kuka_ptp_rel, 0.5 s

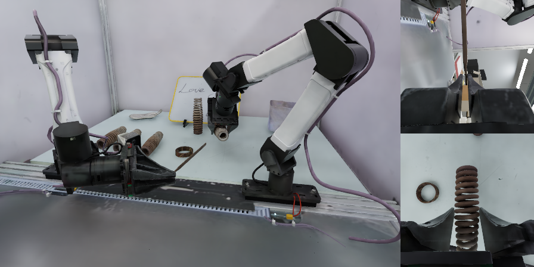R joints 53 64 37 -24 27 32, 213 -119 109, 70 19 -68, 22 -98 -5, 48. L joints -139 106 35 63 -73 -92, -194 -61 154, 40 -92 -3, -6 -7 100, 4. Camera -598 -197 403, 92 17 -36, 18 -98 0

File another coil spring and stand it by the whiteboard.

R: PTP_REL {A1 -4.82, A2 5.81, A3 14.18, A4 -17.12, A5 -9.57, A6 14.67}
R: GRIP(3.2)
L: GRIP(0.0)
